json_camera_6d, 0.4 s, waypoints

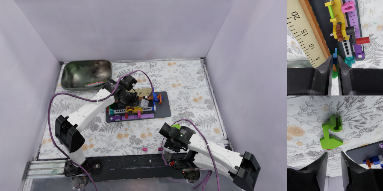R 173 230 892, -2 34 94, -92 -37 12, 27. L -93 42 886, 28 32 90, -19 94 -28, 7. Camera 966, 1 -48 -88
{"right": {"position": [0.173, 0.230, 0.892], "rotation": [-0.383, 0.866, -0.321, -0.923, -0.366, 0.117], "gripper": 0.027}, "left": {"position": [-0.093, 0.042, 0.886], "rotation": [0.940, 0.098, -0.326, -0.194, 0.942, -0.275], "gripper": 0.007}}

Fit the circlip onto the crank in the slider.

{"right": {"position": [0.186, 0.235, 0.898], "rotation": [-0.382, 0.878, -0.289, -0.923, -0.344, 0.175], "gripper": 0.028}, "left": {"position": [-0.075, 0.026, 0.906], "rotation": [0.871, -0.264, -0.414, 0.055, 0.890, -0.452], "gripper": 0.000}}
